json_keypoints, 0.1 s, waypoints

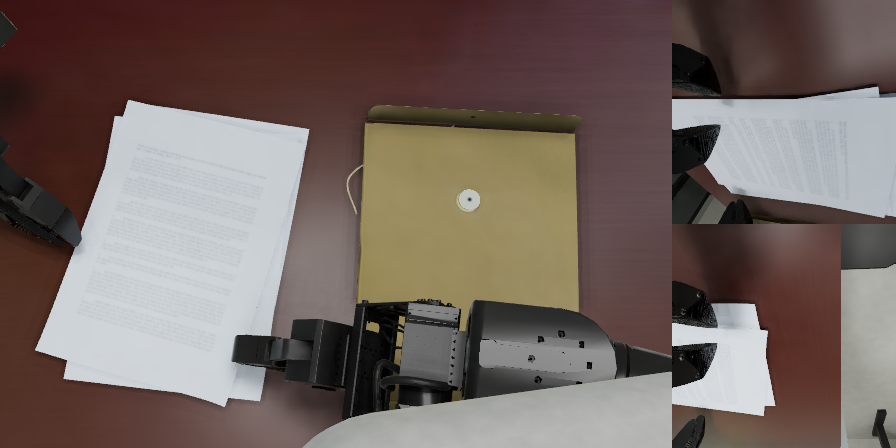R 210 162 38, 1 65 -76, 1 76 65, 15. L 310 374 35, -35 -56 -76, -12 -77 62, 28. Camera 145 63 875, 24 3 -97, 12 -99 0
{"right": {"points": [208.5, 83.7, 129.1, 209.9, 148.8, 26.8, 210.3, 175.1, 49.4]}, "left": {"points": [351.2, 441.0, 125.3, 306.5, 355.6, 49.9, 312.5, 392.9, 19.6]}}

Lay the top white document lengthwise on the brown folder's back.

{"right": {"points": [239.8, 72.6, 122.6, 243.6, 145.4, 26.5, 244.4, 163.5, 43.5]}, "left": {"points": [351.7, 441.5, 125.8, 306.9, 355.6, 50.6, 313.2, 394.5, 19.4]}}
